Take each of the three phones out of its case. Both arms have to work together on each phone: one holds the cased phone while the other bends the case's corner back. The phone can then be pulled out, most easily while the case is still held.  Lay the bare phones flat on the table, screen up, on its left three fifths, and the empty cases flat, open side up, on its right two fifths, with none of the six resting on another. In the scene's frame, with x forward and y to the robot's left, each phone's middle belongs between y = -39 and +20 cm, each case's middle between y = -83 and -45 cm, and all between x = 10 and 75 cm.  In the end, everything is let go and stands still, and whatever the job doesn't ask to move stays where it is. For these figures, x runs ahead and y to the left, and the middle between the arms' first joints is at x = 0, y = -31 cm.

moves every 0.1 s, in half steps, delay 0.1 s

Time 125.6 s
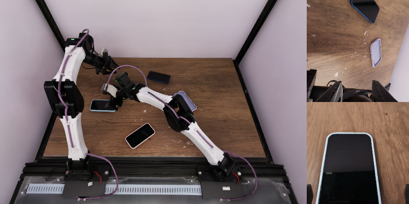C557 R438701378419558507506496600087 L459663399570569518566428520029

R494562486497494494500
R495564484495496493500
R495564484495496493500
R495560484497496494500
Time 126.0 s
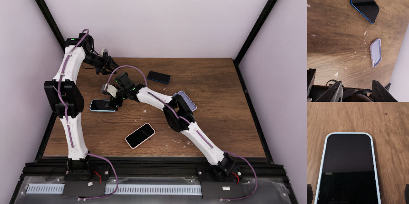C557 R438702378419558507506496600087 L459663399570569518566428520029

R494550486496496495500
R496530491
R498516495
R500516496
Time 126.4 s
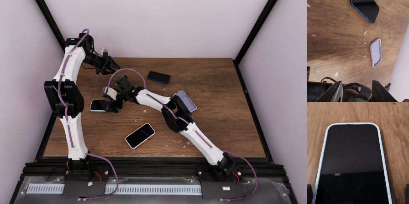C557 R438707377419559505504498600087 L459663399570569518566428520029

R500514496
R502514496
R502514496
R502514496
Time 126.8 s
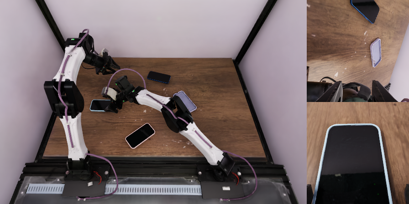C557 R437707377419558504504498600087 L459663399570569518566428520029

R502512496
R504512497
R504512497
R504512497
R502512496
R502512496
R503510495
R502510496
R503498495
R505486496
R510462494
R514440494
R520430492
R523418492499498497500
R522420496
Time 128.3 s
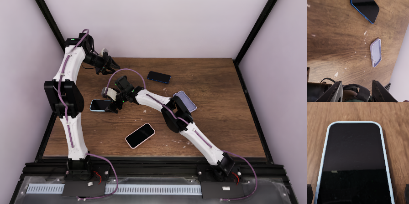C557 R439709374422563503503500600087 L459663399570569518566428520029

R511404508503500506500
R508400515505502512500
R505400516505502512500
R505400516504504514500
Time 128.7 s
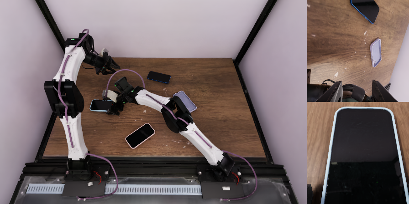C557 R440709373424565502502500600087 L459663399570569518566428520029

R505398516504504514500
R502402517504504514500
R501410516506502514500
R498434512504502514500
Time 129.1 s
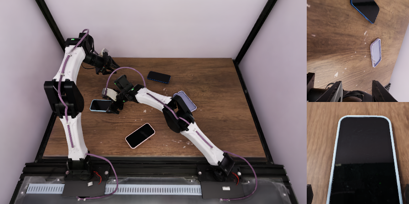C557 R440703373424564502502500600087 L459663399570569518566428520029

R499462511502500510500
R500494509
R499514506
R496516503
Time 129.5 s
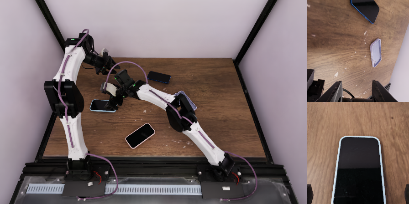C557 R440695375420560504503498600087 L459663399570569518566428520029

R494516499
R495518497
R496518498
R498520499
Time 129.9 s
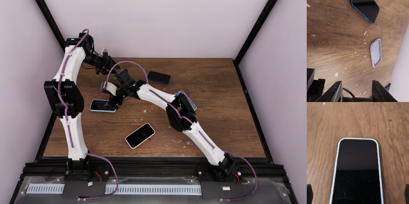C557 R440694375420559504503498600087 L459663399570569518566428520029

R501522498
R501520498
R501512498
hold
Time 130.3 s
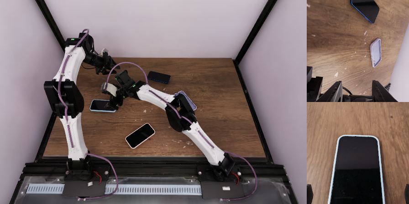C557 R440697375420560503503499600087 L459663399570569518566428520029

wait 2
R496514500501502498500
R491530500501504498500
R489546499
R488554498501506498500
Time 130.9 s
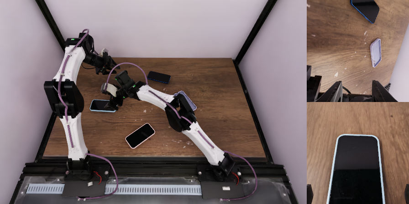C557 R440699376420560504503498600087 L459663399570569518566428520029

R487552495
R485536494
R486522497
R489516499
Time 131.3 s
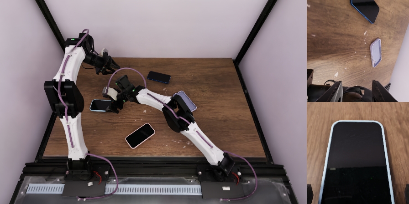C557 R439706375421561504505500600087 L459663399570569518566428520029

R492518498
R495524497
R495526497
R495524497
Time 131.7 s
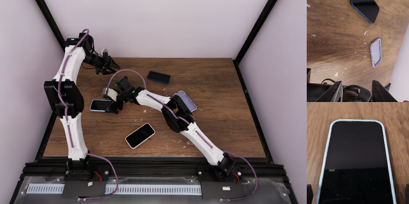C557 R438707375420560505505499600087 L459663399570569518566428520029

R495520497
R495512497
R495508497
R495506497
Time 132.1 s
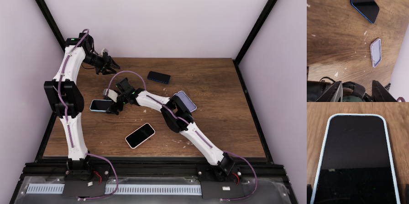C557 R438709375420560505505499600087 L458663399570569518566428520029

R496506495
R496508495
R496506495
R497506496
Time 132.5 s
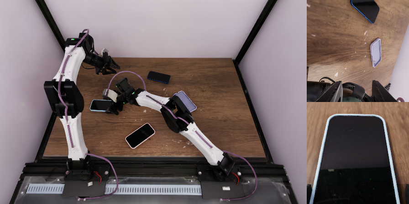C557 R438710375420560506505498600087 L458663399570569518566428520029

R499506497
R503506499
R503506499
R503504499
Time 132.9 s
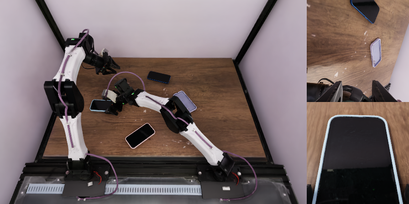C557 R437710375420560506506497600087 L458663399570569518566428520029

R503504499
R503504499
R503504499
R503504499
R503504499
R503504499
R503504499498500499470
R503504499498500499470
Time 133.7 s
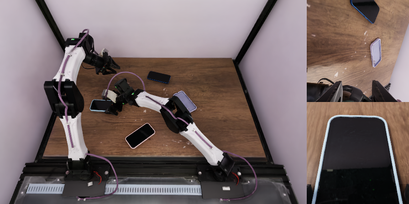C557 R437710375420560506506497600082 L458663399570569518566428520029

R503504499498500499481
R503504499498500499483
R503504499498500499483
R503504499498500499483
R503492499
R503480499
R503450499
R503422499
R503420499
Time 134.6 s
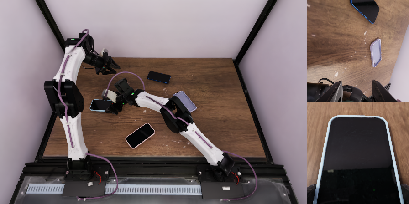C557 R438710375420560506506498600075 L458663399570569518566428520029

R513398500499504502490
R524374501502506505490
R523372503503506508490
R542364506506510514490
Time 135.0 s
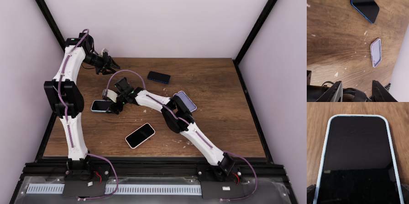C557 R441708372425566503507504600075 L458663399570569518566428520029

R552358514509514521490
R539364521515514524490
R530354534518516530490
R501362541523510533490
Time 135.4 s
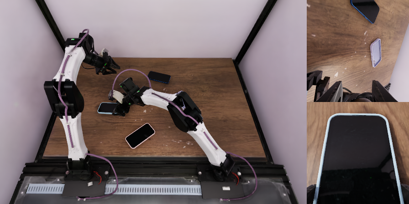C557 R452705369428569504514509599075 L458663399570569518566428520029

R519368533522512532490 L502498496
R535362532521514534490 L505498496
R527362530523512533490 L505498496
R502354539527510535490 L504494497
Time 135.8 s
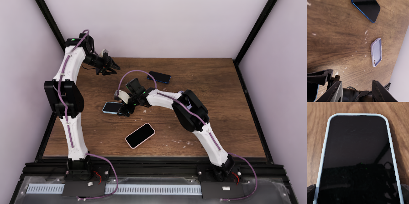C557 R461705367429570506520512597075 L458664398570569517566428521029

R472356544531504536490 L504492500
R497366537527508535490 L505492498
R508378527523508530490 L505494498
R535374523522512532490 L518494487
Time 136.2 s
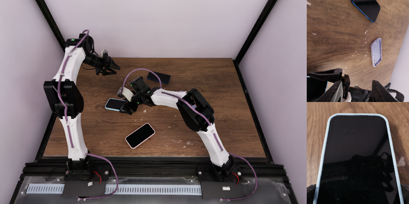C557 R464703368427568509523512597075 L458663398570569517566428520029

R546362533524518535490 L528496476
R530362538527514535490 L524496481
R533362540527516535490 L533494481
R510368541530512534490 L524496492
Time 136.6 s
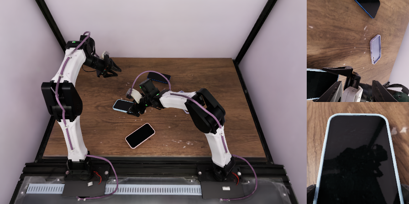C557 R474700369426566515531513594075 L461662394571569518566427520029

R533382531526514532490 L536504474
R546384529524516531490 L550502461
R565384532523520533490 L562500447
R546380538526518532490 L551494464
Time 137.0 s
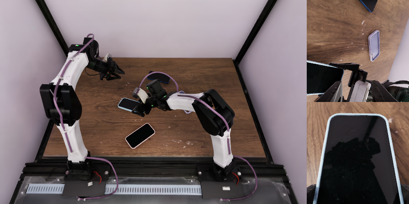C557 R484699366427565519538516591075 L468663386571569515566428521029

R543380539528516533490 L549494472505498503500
R542386536528516533490 L547502475504496502500
R558398526524518531490 L555514464500496504500
R544400528525514529490 L547510471
